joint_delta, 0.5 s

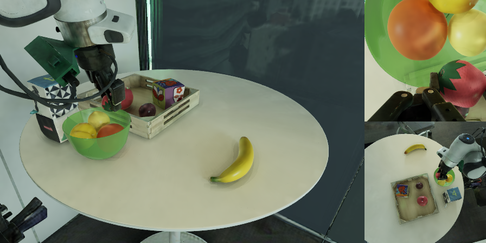R joints -11 -5 13 -153 33 164 -15, 488 9 122, 31 15 -94, 17 96 21, 48. Camera 147 -429 368, 72 49 -49, 57 -82 3

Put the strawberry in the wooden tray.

R478510525562372441652459
